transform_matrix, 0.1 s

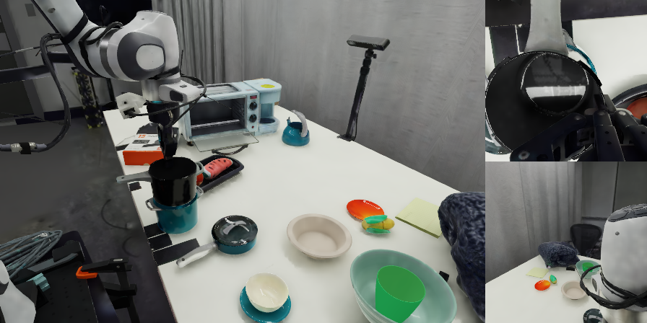R 367 245 158, -5 -3 -100, 5 100 -3, 4. Camera 237 -435 519, 40 78 -47, 89 -45 0
matrix: -0.998 0.046 -0.051 0.367 0.047 0.998 -0.029 0.245 0.049 -0.032 -0.998 0.158; gripper: 0.004

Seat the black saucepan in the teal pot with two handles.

matrix: -0.997 0.052 -0.054 0.370 0.054 0.998 -0.030 0.248 0.052 -0.033 -0.998 0.152; gripper: 0.000
